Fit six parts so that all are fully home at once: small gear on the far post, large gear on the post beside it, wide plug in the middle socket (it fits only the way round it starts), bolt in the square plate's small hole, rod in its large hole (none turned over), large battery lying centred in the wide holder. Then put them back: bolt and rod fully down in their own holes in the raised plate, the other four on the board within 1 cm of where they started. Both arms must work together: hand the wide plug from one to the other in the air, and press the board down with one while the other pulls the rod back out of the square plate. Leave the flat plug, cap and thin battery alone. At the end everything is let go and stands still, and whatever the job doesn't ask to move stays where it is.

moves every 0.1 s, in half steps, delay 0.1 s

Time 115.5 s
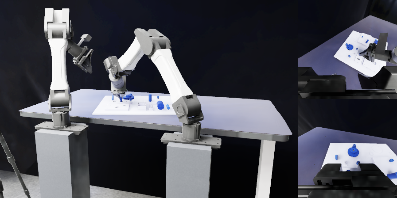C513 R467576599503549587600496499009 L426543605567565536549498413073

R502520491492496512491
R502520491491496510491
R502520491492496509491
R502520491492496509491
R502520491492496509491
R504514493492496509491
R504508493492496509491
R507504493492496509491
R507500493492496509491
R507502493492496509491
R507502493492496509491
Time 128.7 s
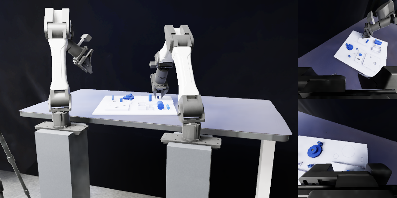C513 R516577610488571569599501517032 L426543605567565536549498413073

R499496501
hold
hold
R499498499500500500477
R500498500500500500477
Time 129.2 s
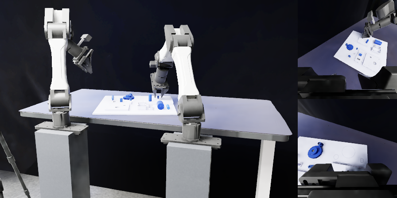C513 R516577611488571570599501517019 L426543605567565536549498413073

R500498500500500500490
hold
hold
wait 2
R500498500500500500490
R500498500500500500490
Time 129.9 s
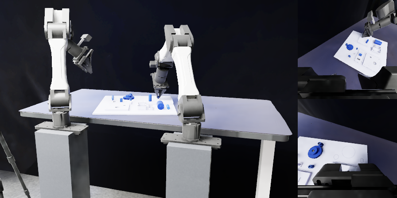C513 R516577611488571570599501517009 L426543605567565536549498413073

R500498500500500500491
R500500500500500500491
R500498500500500500491
R501492501
R503486503
R502480504
R502476504
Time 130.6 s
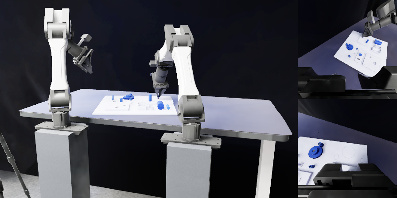C513 R516576611488571569599501517009 L426543605567565536549498413073

R502470504
R502464504
R503436503
R503412503
R484394485500496500491
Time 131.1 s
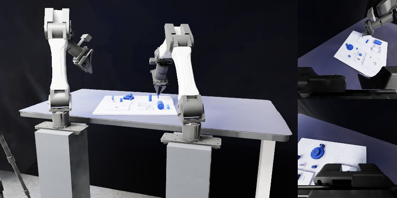C513 R515570612487571569599501517009 L426543605567565536549498413073

R465392461496492499491
R446422435490486496491
R432452420486482495491
R431480416483480492491
R435496417483480492491
